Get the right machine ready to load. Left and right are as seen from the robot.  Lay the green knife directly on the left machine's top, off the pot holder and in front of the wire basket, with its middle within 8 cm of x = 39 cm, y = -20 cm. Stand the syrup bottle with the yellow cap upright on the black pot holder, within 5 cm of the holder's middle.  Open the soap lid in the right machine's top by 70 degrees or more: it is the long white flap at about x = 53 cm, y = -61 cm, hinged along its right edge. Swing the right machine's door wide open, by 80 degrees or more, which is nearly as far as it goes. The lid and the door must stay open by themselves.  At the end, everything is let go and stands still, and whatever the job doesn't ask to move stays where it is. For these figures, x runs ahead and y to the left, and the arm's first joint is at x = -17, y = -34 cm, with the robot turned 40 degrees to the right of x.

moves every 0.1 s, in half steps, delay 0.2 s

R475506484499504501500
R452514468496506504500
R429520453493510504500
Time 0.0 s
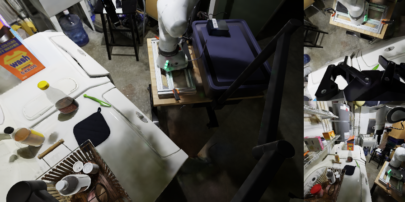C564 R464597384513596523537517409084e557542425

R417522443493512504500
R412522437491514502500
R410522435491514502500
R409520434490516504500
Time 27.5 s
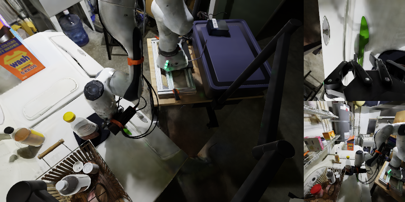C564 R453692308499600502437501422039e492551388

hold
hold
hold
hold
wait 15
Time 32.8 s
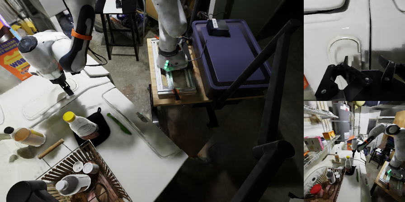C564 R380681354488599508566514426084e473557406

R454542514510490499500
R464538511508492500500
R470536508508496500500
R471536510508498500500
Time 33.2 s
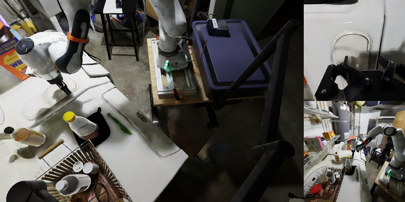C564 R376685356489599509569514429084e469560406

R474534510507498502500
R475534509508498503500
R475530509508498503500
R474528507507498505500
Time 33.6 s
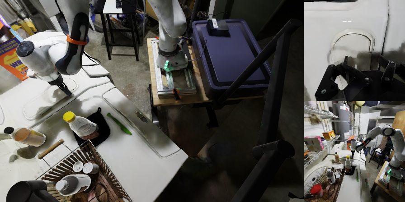C564 R376688356489599509570514430084e468562406

R471524507505498503500
R470522508505500503500
R465520512505498503500
R465520515505498503500
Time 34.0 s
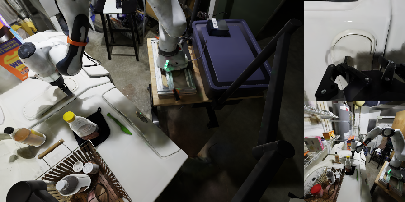C564 R375690357490599510570514430084e467563406

R469520514505498503500
R468520515505500503500
R468520515505498503500
R471518513505498503500
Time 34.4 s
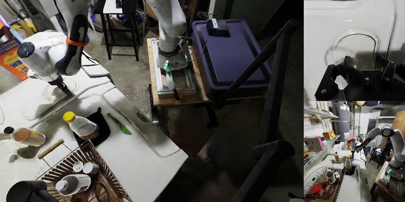C564 R373690358489599510570514430084e466564406

R474518510505498503500
R477516507505498503500
R477516504505498503500
R477516504505498503500
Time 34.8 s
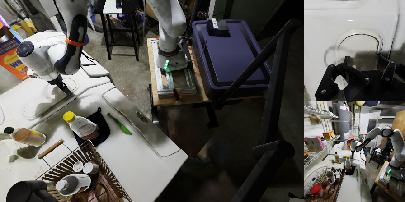C564 R372690359489599510570515430084e465565407

R478516506505498503500
R481516503505500503500
R484512503
R487508506
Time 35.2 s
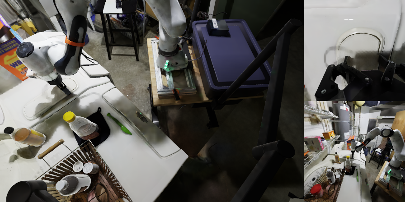C564 R371691359489599511571516431084e465565406

R487508506
R487508506
R487508506
R487508506
R488508508
R488508508
R488508508
R488508508
R488508508
R487498509496504496500
R484490512489502488500
R484480512479502476500
R482470513469502468500
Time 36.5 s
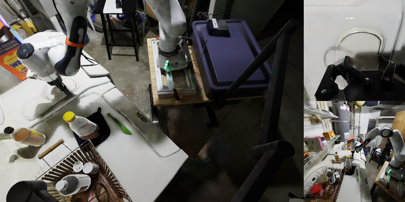C564 R371691359489599510571515431084e464566407

R481460514462502464500
R478454517461502462500
R487454506472502474500
R496460498482500486500
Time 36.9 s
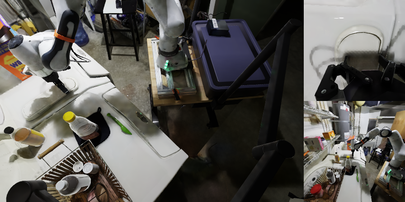C564 R371689359507600495571492430084e461568412

R505472488500500503500
R514478480509500510500
R518488478520500522500
R524498479529502530500
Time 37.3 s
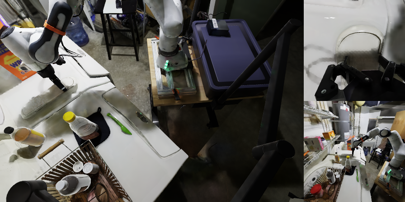C564 R370686359511599490571486431084e460570414

R527502492536502535500
R527500503538504536500
R514486519533504534500
R504472531529504533500
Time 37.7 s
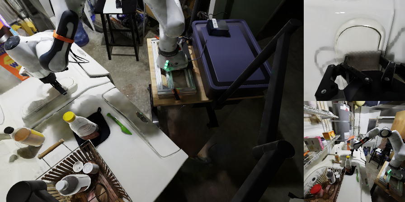C564 R369689355493599508572511431084e463568407

R501450537524504527500
R501436537520504522500
R501422534515504516500
R498414537511506512500
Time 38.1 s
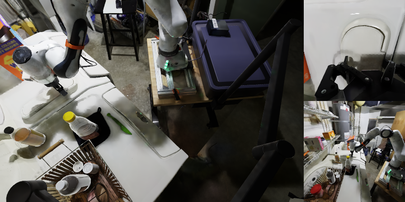C564 R367686358481596519570527434084e466565403

R487408549507506507500
R481406560507506505500
R472412568504504502500
R466422573
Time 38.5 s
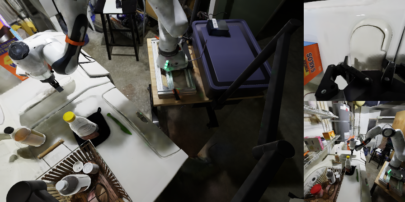C564 R363676362475594522567533434084e469562403

R472444565
R484462552500502492500
R498476534499502490500
R505484520498502489500
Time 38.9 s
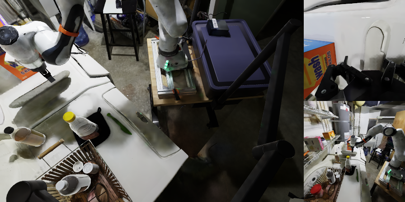C564 R355667371473593524566536434084e470560406

R506488513496502490500
R505488512496502490500
R505490512496502490500
R502490511496502490500
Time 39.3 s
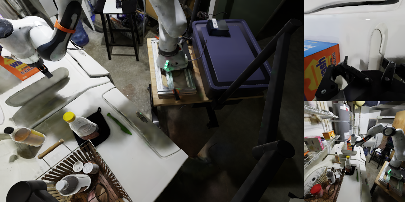C564 R353666374474594523567535434084e469560408

R507490507495502491500
R510492502496502493500
R513494499496502493500
R516494497496500493500
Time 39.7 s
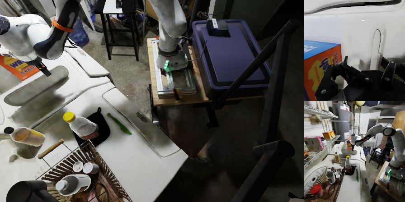C564 R351665376475594523567534434084e469560408

R517494495496500493500
R517494495496500493500
R516494497497502494500
R513494496
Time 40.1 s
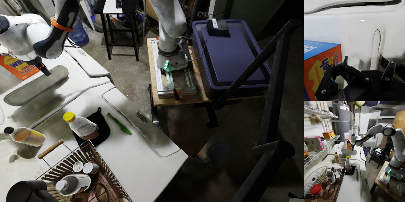C564 R352665376476594522567533434084e469561408

R511496498
R508496500
R507496502
R505496503
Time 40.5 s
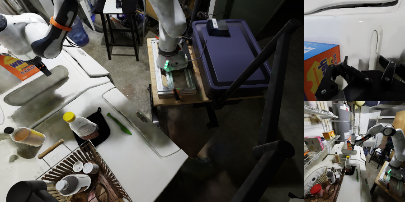C564 R353665375478595522567531433084e469560409

R504498502
R504500502
R504502502
R504502502
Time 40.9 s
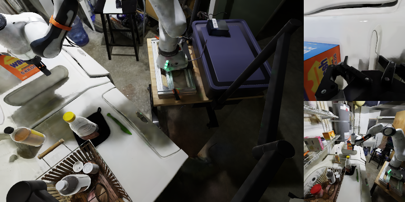C564 R353664376478595522567531433084e469560409

R504502502
hold
hold
hold
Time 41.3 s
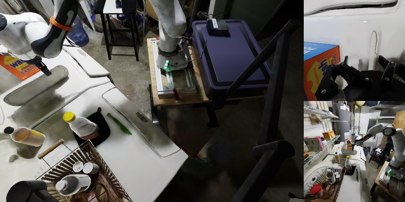C564 R354664376478595522567531433084e469560409

hold
hold
R523496514496500496500
R551492527492500491500
R573488540488498489500
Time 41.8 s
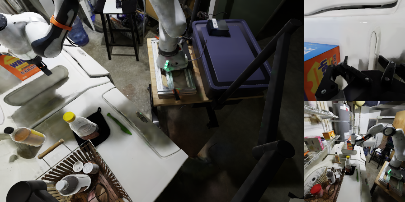C564 R355665376479595521567530432084e471558410

R562486533491498492500
R560490543489498494500
R560498549488498492500
R563506559485498489500
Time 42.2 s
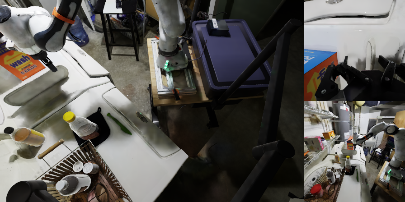C564 R363663382485597518569523431084e475554413

R547504549489498494500
R541514552488498495460
R538522552486498494460
R542532559484498491460
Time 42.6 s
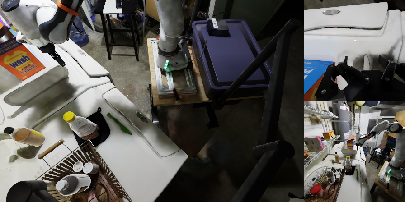C564 R371664391491599513570515430082e480550417

R526524544488498495460
R513536542489498497460
R504550537489498497460
R499566538488496495460
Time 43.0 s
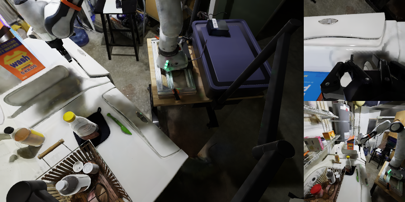C564 R378669400497600507570507429047e482549421

R491556529490498498463
R480570523492498500472
R475580517493498501481
R472590514493498501490
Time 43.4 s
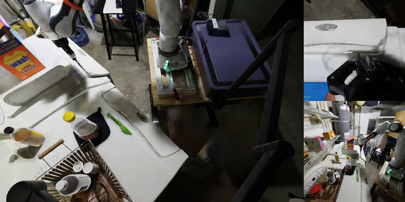C564 R380677407501600503570502429011e479550424

R471578510494498503500
R470572508
R467562505
R466554504
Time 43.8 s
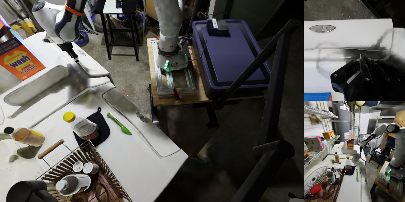C564 R380688409502600501571499429000e475554425

R466548504
R463542504
R463536504
R463534504
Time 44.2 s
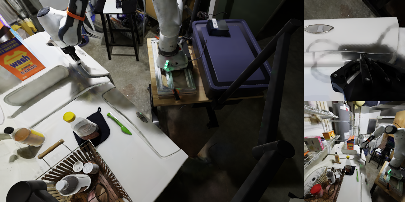C564 R380694409502600499570498429000e471556426

R463532504
R464532505503496506500
R464532505504496504500
R466526504504496504500
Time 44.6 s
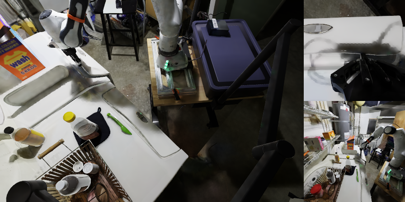C564 R380697409502600499570498429000e469558427

R466522504504496504500
R466516501503496506500
R466514501503496506500
R467512502504496504500
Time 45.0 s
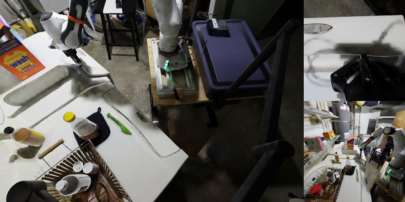C564 R380699410502600499570497429000e468559427

R467512502504496504500
R472512501
R480512499
R490508498
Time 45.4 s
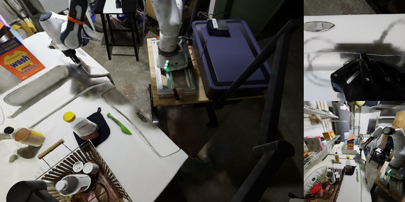C564 R377699410501600500571499430000e467561427

R497502500
hold
R504494502
R504494502
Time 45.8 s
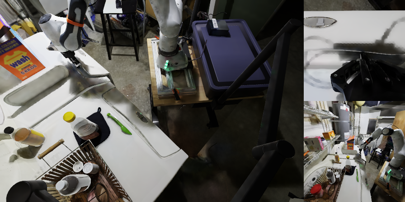C564 R375701410500600500572500430000e465562426

R506496500
R506496500
R506496500
R506496500
R506496500
R506496500
R514498509
R522502515
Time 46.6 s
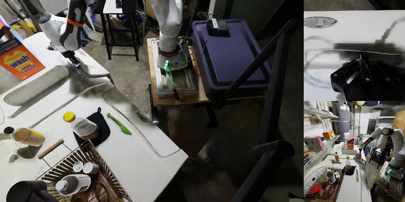C564 R375701410500600500571500430000e465562426

R530506524
R535508528
R542510532
R549512537
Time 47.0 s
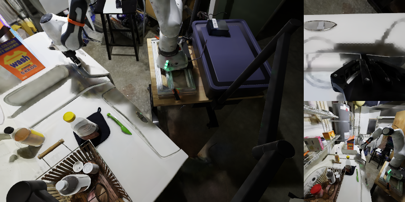C564 R378702412501600501571500429000e467561427

R558512544499494501500
R569510554497492500500
R580508563497488500500
R584502570497486500500
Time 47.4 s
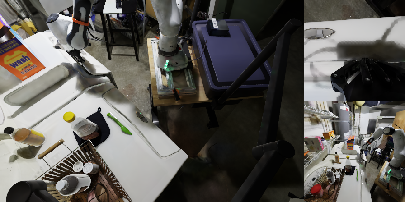C564 R384703417500600501571500429000e469559428

R568498555499488501500
R565494555499486501500
R563494556499486501500
R566494559499484501500
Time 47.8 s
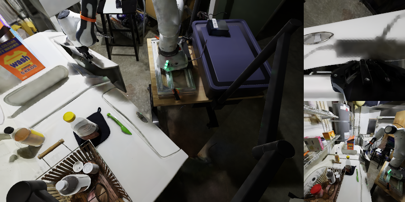C564 R394705426501600501573500432000e473556432

R567494569499484501500
R567494575499484501500
R564492577497484503500
R561492580497484503500
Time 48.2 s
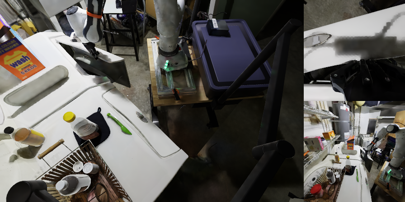C564 R404705436501600501577499436000e478552435

R559492584497484503500
R555492582499484501500
R549492582500484503500
R545492583498482504500
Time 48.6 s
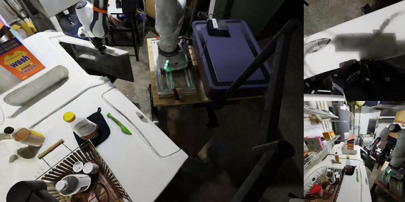C564 R413705449501600501580499440000e483550440

R542494583498482504500
R539494589497482503500
R536494591499484501500
R532496590499484501500
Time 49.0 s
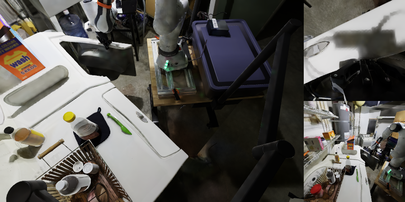C564 R419704460501600501584499445000e486549443

R527496591499484501500
R524496593499484501500
R519496590499484501500
R513496596499484501500
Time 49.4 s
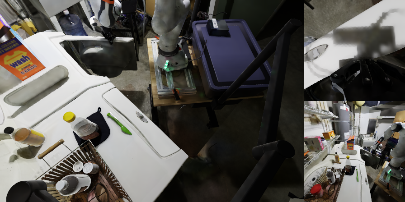C564 R424704473501600501586499450000e489549448

R508498600499484501500
R503500588497486500500
R500504591497486500500
R499508595496486498500
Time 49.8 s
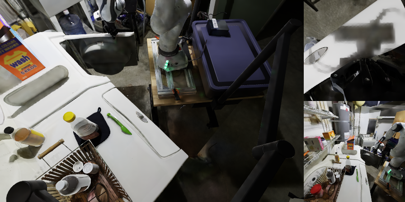C564 R428703486499600502589501454000e492549452

R497512581495486497500
R494514586495486497500
R489514590495486497500
R487514570493488498500
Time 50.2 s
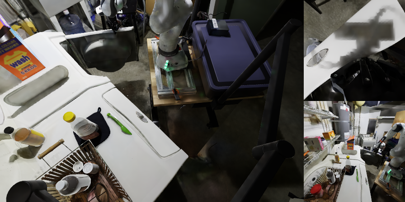C564 R429702498499600503591502459000e493550456

R487514576493488498500
R485514583493486498500
R481514587493486498500
R478514592493486498500
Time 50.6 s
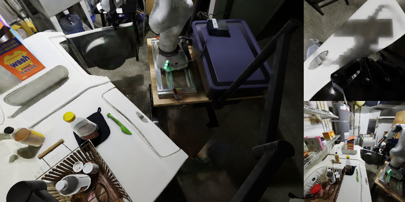C564 R428702509499600503593502463000e492553461

R474514591494486500500
R472516589494486500500
R471516582493488498500
R473518575493488498500
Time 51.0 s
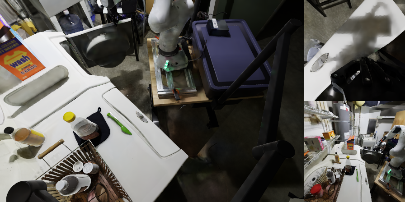C564 R427702522499600503595502467000e492557466

R477518553493490498500
R477518547493490498500
R481518541493490498500
R482514543493490498500
